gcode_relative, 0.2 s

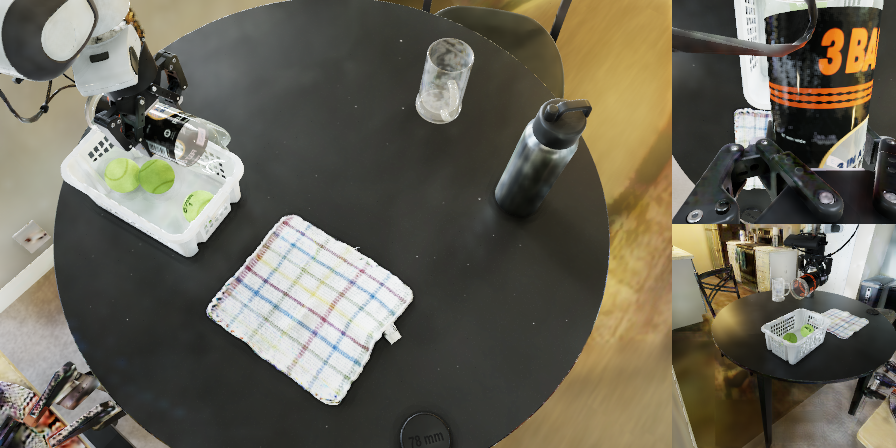R 538 135 275, 2 -12 -99, 99 16 0, 71. Camera 332 -373 950, 34 29 -89, 64 -76 0

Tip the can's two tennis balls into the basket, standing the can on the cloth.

G91 G1 X-0.1 Y-6.0 Z-2.5 A2.4 B-0.1 C-0.3 S31.6
